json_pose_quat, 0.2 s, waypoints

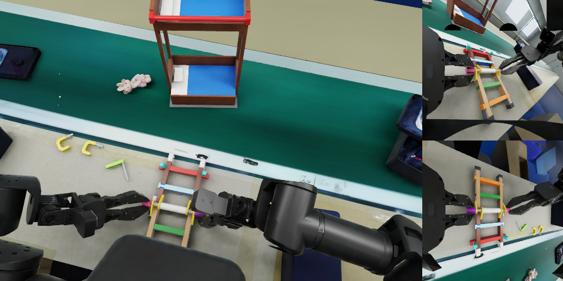R 245 13 40, -5 50 -87, 100 6 -3, 20. L 230 187 42, 43 -69 -58, -83 -5 -55, 22. Camera 126 -43 881, 38 10 -92, 25 -97 0
{"right": {"position": [0.245, 0.013, 0.040], "rotation": [0.196, -0.666, -0.700, -0.168], "gripper": 0.020}, "left": {"position": [0.230, 0.187, 0.042], "rotation": [0.063, 0.566, -0.686, 0.453], "gripper": 0.022}}

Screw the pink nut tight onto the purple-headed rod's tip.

{"right": {"position": [0.255, 0.015, 0.035], "rotation": [0.305, -0.692, -0.652, -0.049], "gripper": 0.008}, "left": {"position": [0.226, 0.184, 0.041], "rotation": [0.042, 0.552, -0.687, 0.470], "gripper": 0.000}}
